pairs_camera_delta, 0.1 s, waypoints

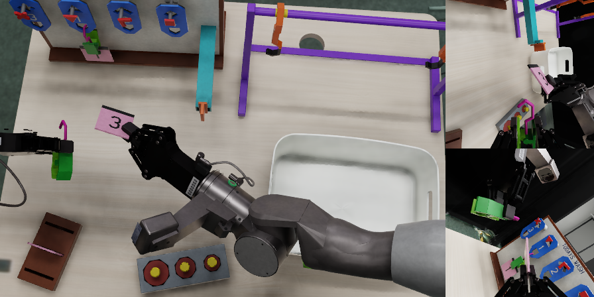R -139 -26 804, -79 -58 20, 37 -71 -61, 2. L -232 -1 783, 76 6 64, 65 -8 -76, 23. Camera 975, 0 -28 -96

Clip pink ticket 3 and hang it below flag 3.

R: position x=+0 y=-9 z=-13 rotation rx=+12.5 ry=+2.0 rz=-4.3 grip=-2 | L: position x=-8 y=-43 z=-18 rotation rx=+2.9 ry=+7.6 rz=-2.8 grip=-11
